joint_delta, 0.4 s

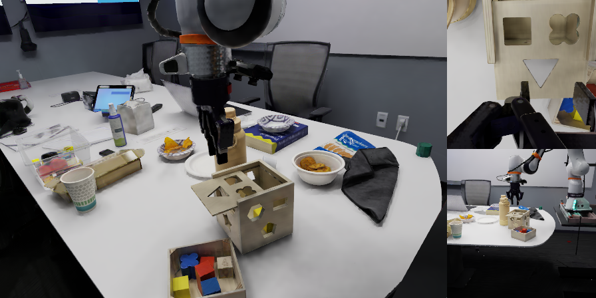R joints 14 15 9 -131 -3 146 -45, 487 212 223, -1 0 -100, -94 34 1, 45. Camera 78 555 481, 68 -60 -42, -69 -72 -8

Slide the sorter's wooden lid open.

R500514501516492504481499
